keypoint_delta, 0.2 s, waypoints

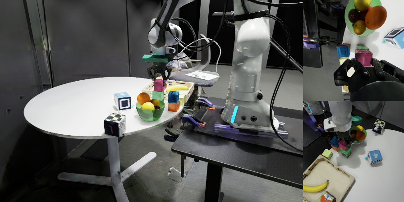R 45 365 1163, 3 100 0, -94 2 34, 49. Camera 511, 0 37 93, 100 0 0

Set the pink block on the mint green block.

R497503503458502514532498487
